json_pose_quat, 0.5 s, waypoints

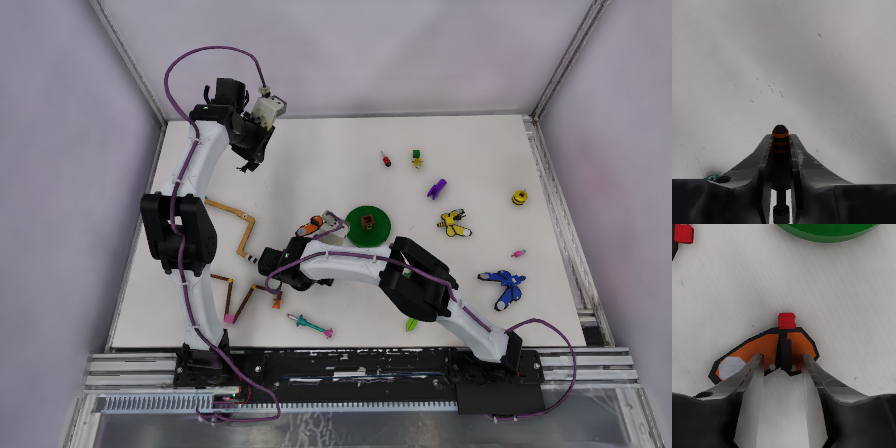R 247 62 24, 62 -34 -71, -49 -87 -1, 29. L 493 232 156, 45 -28 -85, -62 -78 -8, 11. Camera -150 17 968, 48 2 -88, -1 -100 -3
{"right": {"position": [0.247, 0.062, 0.024], "rotation": [0.091, 0.896, -0.234, 0.367], "gripper": 0.029}, "left": {"position": [0.493, 0.232, 0.156], "rotation": [0.055, 0.903, -0.329, 0.270], "gripper": 0.011}}

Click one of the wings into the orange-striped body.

{"right": {"position": [0.250, 0.058, 0.025], "rotation": [0.094, 0.894, -0.239, 0.368], "gripper": 0.030}, "left": {"gripper": 0.000}}
